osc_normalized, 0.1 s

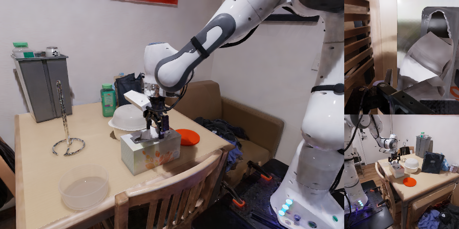R 482 230 140, -2 0 -100, 100 -7 -2, 88. Camera -62 634 545, 67 -61 -42, -64 -76 7

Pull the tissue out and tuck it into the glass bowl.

[0.000, 0.000, 0.000, 0.000, 0.000, 0.000, -1.00]
